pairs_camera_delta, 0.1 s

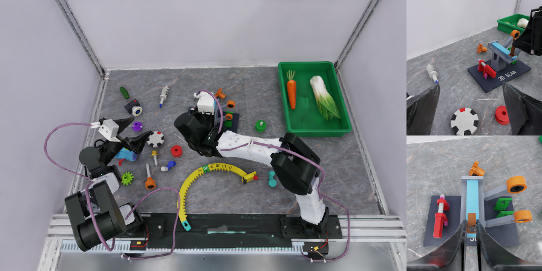R 17 -78 942, 19 -70 69, 98 12 -15, 10. L -218 -33 875, 63 -75 21, 76 55 -34, 81. Camera 948, -4 -48 -88

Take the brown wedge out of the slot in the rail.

R: position x=-1 y=-11 z=-22 rotation rx=+0.9 ry=-1.7 rz=+0.9 grip=-6 | L: position x=+0 y=+0 z=+0 rotation rx=+0.0 ry=+0.0 rz=+0.0
